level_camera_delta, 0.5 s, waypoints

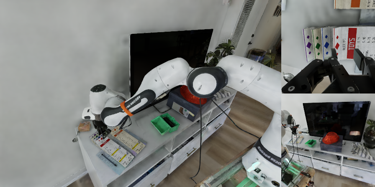R -199 660 565, -6 100 6, 80 8 -60, 35. Camera 731, 3 53 85, 100 -5 0

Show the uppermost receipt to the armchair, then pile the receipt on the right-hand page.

R491509503501498503499
